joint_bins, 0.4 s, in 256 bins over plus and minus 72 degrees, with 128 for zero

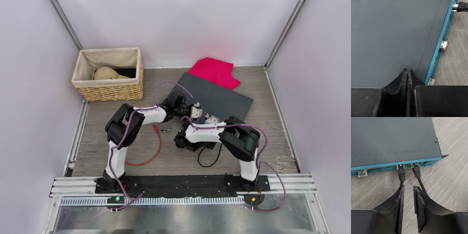R joints 61 110 66 -84 54 114, 208 -171 70, 53 -70 -47, -65 -70 31, 13. L joints -40 119 71 12 44 49, 335 -102 61, 0 -91 -42, -93 16 -34, 0. Camera -174 6 951, 50 2 -87, -1 -100 -3

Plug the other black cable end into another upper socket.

129 128 128 128 128 128 36 128 128 128 128 128 128 0
